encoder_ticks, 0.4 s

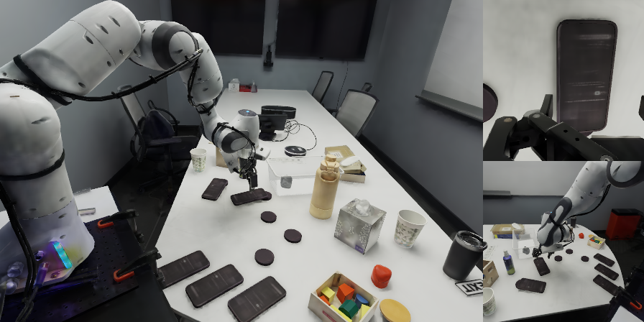R joints 13 55 1 -97 13 162 16, 667 170 80, 15 13 -98, 24 96 16, 88. Camera 83 -608 653, 52 74 -43, 83 -56 3
2196,2673,2058,940,2191,3893,2227,88

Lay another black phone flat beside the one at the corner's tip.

2201,2749,2053,1022,2193,3879,2240,88
